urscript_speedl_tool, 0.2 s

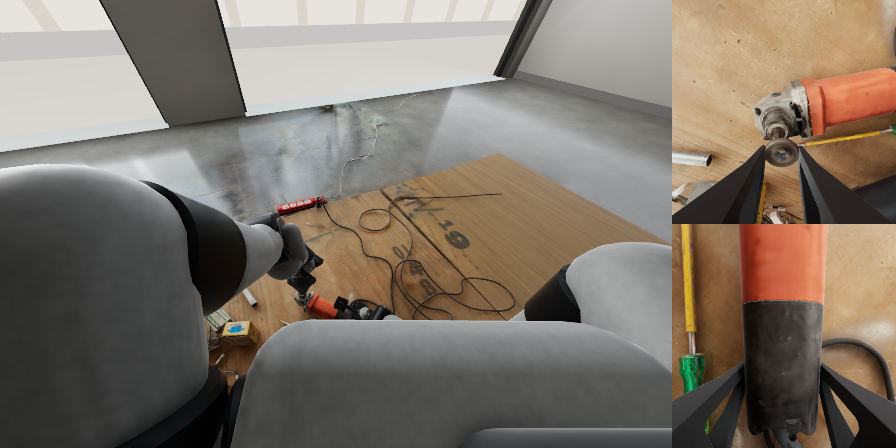R 67 873 301, -38 91 17, 43 1 90, 63. L -118 778 387, -1 100 0, 79 0 -61, 29. Base. Camera 913, 1 73 69, 100 -2 0

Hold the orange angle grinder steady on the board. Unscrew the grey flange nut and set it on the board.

speedl(in_tool([0.000, 0.000, 0.000, 0.00, 0.00, 0.00]), a=5) # right
rq_move(193) # right
speedl(in_tool([0.000, -0.008, -0.005, 0.02, 0.01, 0.00]), a=5) # left
rq_move(255) # left
set_base([0.000, 0.000, 0.00])
